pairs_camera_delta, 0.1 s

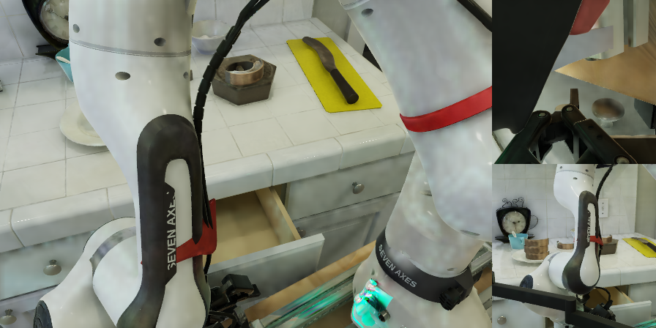R -3 245 672, 66 17 73, -60 70 38, 58. Camera 714, 1 -73 -69

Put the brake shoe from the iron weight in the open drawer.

position x=-20 y=-6 z=-7 rotation rx=-0.1 ry=-1.4 rz=+0.6 grip=+8
